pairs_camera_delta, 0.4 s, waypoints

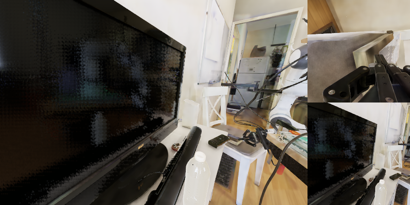R 690 293 909, -54 38 75, -15 -92 36, 2. Camera 403, 3 -97 -24

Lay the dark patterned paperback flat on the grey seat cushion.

position x=-3 y=-5 z=+0 rotation rx=+0.0 ry=+0.0 rz=+0.1 grip=+40
